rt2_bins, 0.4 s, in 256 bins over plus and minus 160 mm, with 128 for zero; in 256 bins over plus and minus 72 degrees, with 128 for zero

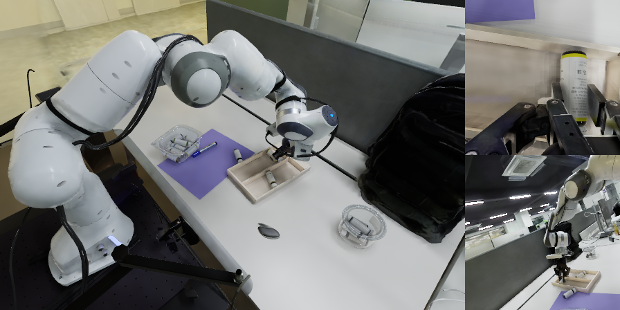R 668 -72 19, -1 50 -86, 100 3 1, 23. Camera 43 -510 753, 47 54 -70, 75 -66 0

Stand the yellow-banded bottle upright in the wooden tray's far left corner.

0 128 128 128 128 128 127 255
